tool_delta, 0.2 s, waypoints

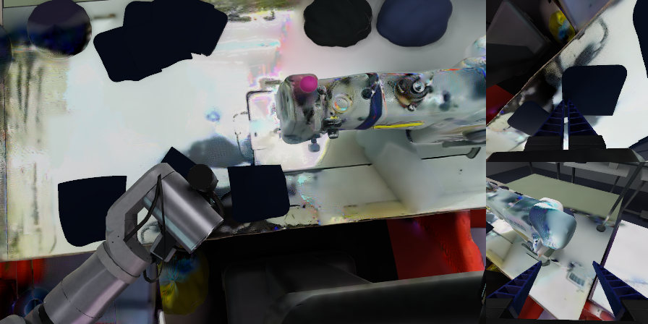R 689 620 168, -47 56 68, 81 -4 59, 103. L -62 813 27, 0 100 0, -83 0 56, 8. Camera 841, 4 99 14, 100 -4 0

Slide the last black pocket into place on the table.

L496498502500500488492
